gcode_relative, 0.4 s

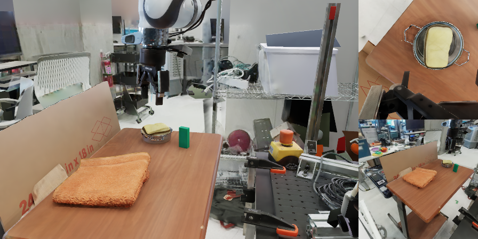R 661 -168 122, 4 3 -100, -74 67 -1, 88. Camera 336 707 363, 25 -92 -30, -97 -26 0

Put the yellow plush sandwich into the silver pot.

G91 G1 X0.3 Y-0.2 Z-1.0
